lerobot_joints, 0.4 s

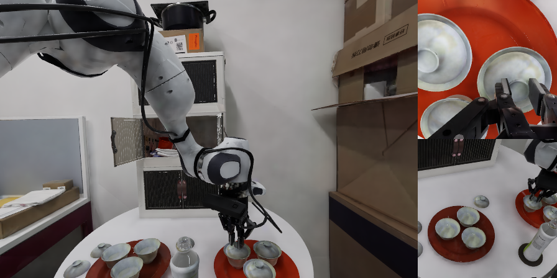R joints -15 38 -9 -109 11 146 -12, 575 -243 81, 1 1 -100, 32 95 1, 26. Camera 25 -382 459, 92 37 -6, 37 -93 -4
{"j1.pos": -15.0, "j2.pos": 38.4, "j3.pos": -8.6, "j4.pos": -108.9, "j5.pos": 10.7, "j6.pos": 146.4, "j7.pos": -11.9, "grip.pos": 29}

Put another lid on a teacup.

{"j1.pos": -14.8, "j2.pos": 38.4, "j3.pos": -8.8, "j4.pos": -109.0, "j5.pos": 10.4, "j6.pos": 146.2, "j7.pos": -11.4, "grip.pos": 51}
